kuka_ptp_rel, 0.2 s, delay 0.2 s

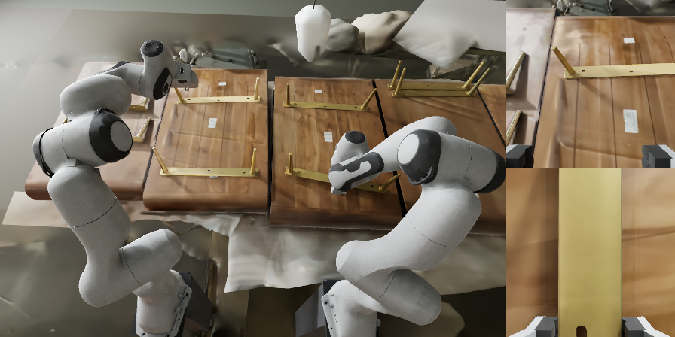R joints -33 28 28 -138 -37 159 -7, 475 -310 34, 0 1 -100, 98 -17 -1, 41. L joints 36 30 -36 -100 27 145 30, 727 367 272, 38 1 -92, 4 -100 0, 73. Camera -182 4 1112, 54 3 -84, 5 -100 0

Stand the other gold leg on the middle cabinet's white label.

R: PTP_REL {A1 -0.75, A2 -0.24, A3 -0.33, A4 -1.68, A5 -1.96, A6 1.57, A7 -1.71}
R: GRIP(0.0)
L: GRIP(73.6)
